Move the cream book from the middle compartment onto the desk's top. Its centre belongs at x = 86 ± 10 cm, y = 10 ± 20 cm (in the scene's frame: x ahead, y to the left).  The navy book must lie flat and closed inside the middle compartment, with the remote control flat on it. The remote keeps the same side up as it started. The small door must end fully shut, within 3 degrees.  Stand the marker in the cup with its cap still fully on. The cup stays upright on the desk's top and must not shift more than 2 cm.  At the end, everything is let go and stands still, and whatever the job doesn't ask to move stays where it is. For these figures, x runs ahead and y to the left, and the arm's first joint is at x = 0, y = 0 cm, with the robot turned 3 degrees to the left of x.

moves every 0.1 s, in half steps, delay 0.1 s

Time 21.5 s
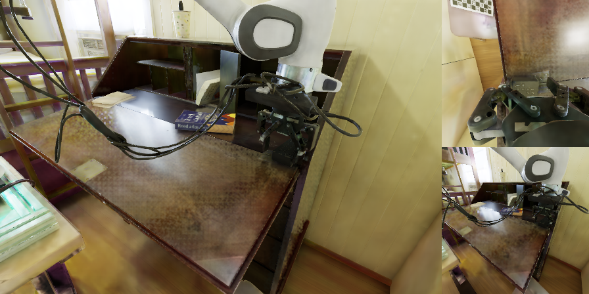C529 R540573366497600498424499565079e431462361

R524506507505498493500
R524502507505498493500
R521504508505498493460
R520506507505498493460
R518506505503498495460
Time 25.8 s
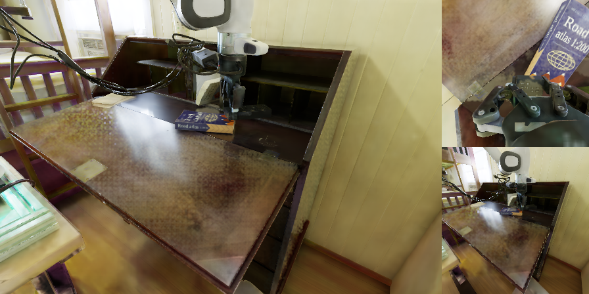C529 R506560407500600500474500597058e407437374

R346490563497558500490
R371490544497548500490
R389488529497542500490
R415488509497532500490
R433486497498524499490
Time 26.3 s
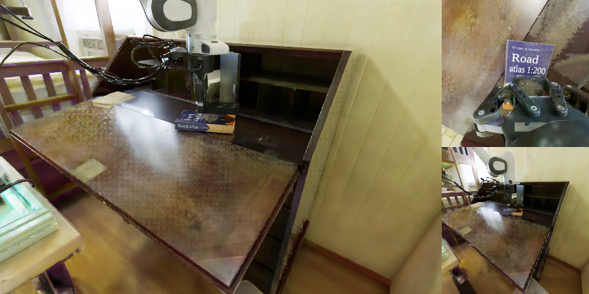C529 R485561424500600501504499600058e397432378

R453484484497516498490
R462484478496510499490
R468482475497508500490
R471482475497506500490
R471482475497506500490
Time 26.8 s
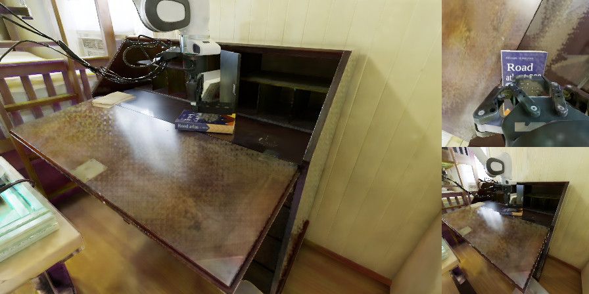C529 R481562425500600501511499599058e394430378

R470484477
R472486480
R476490486
R485496490
R495500494
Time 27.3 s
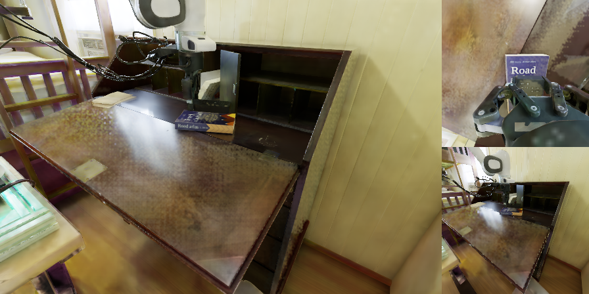C529 R478559423500600500513500599058e392428376

hold
R504504501
R506504502
R505504503
R505504503
R505504503
R505504503
R505504503
R505504503
R505502503
R505502503
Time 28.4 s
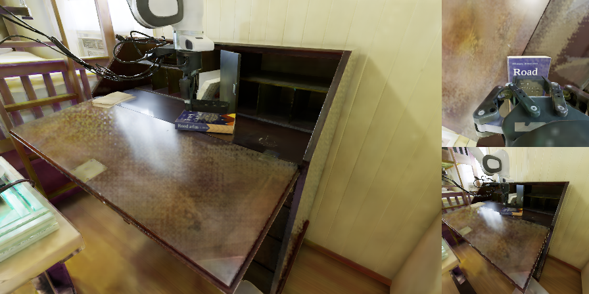C529 R477559422500600500513500599058e391427375

R505500503
R503500502
hold
hold
hold
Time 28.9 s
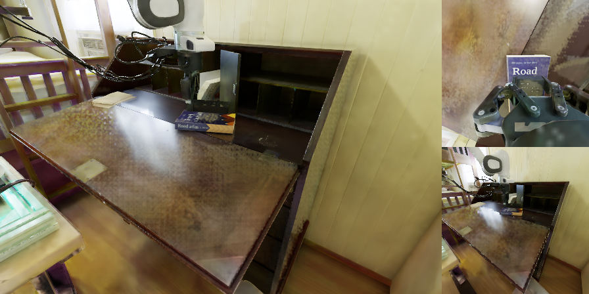C529 R478560423500600500513500599058e392428376

hold
R505510496500498500490
R512522496500496500490
R513532495
R513538495
R510536497
R507532500
R505520503504496501490
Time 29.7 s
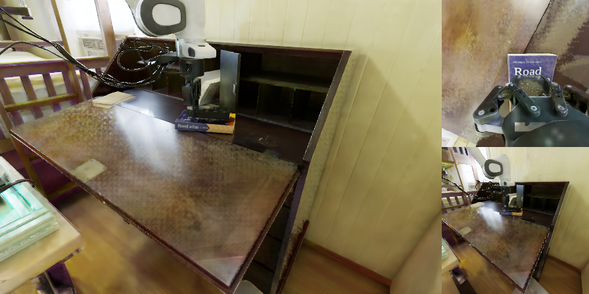C529 R479565421501600498513502599058e394430378

R504512505504496501490
R503504507506496502490
R501502506506496502490
R501500506506496502519
R502502504506496502519
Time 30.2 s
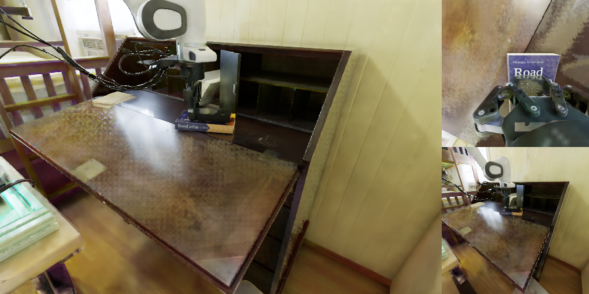C529 R479567421501600497513503599058e395431379

R500502503506498502519
R499502502503498502512
hold
R496502502
R496502502
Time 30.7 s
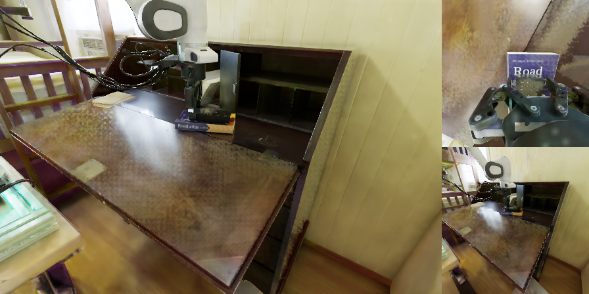C529 R480567422500600499511501599076e395431379

hold
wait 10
R500476500
R500454500
R500432500500496500500
R497414498500492500500
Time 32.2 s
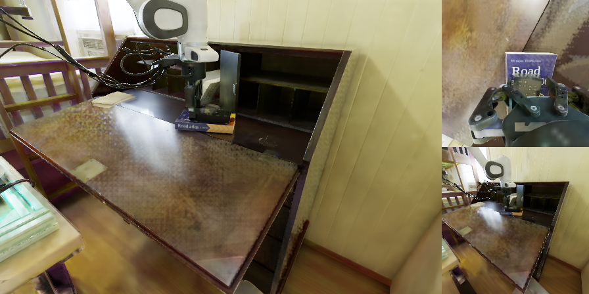C529 R480565423500600500511500599076e395431379

R496426502500474497500
R495446504499458494500
R496472509500442493500
R496490517500430493500
R498500523501422491500
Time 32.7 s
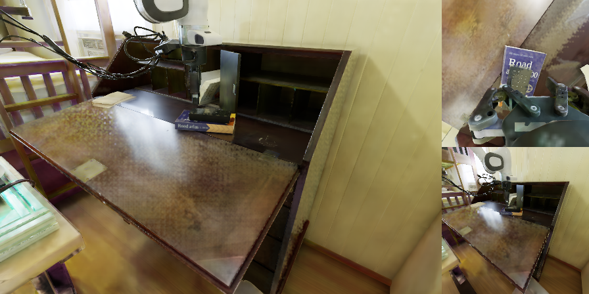C529 R481556426501600503491497600076e392428375

R506500526502420490500
R515502528504420488500
R518506530505420486500
R521512532505418486505
R521518537506418487500
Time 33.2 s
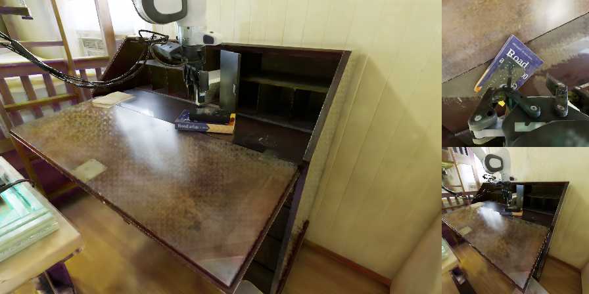C529 R481556431503600508444495582076e394428375

R521522539506418487500
R522524542506420487500
R522526545508422489500
R521526547508426489500
R520522541509436491500
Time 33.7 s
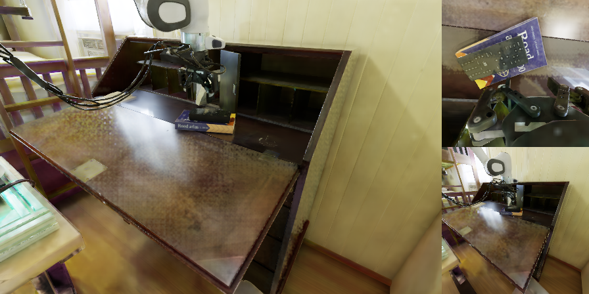C529 R483560438503599512410497543081e398431376

R520520538509444491500
R518514530507460493500
R516508523505470493500
R513504516503482495500
R508502513503490495500
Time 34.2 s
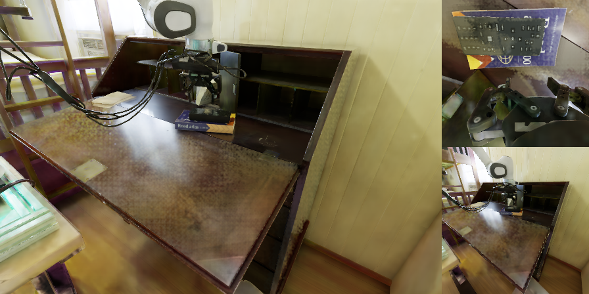C529 R484563442501599516401498515081e402434376

R508500510502494497500
R507500507
R505500506
R505500503
R505500503
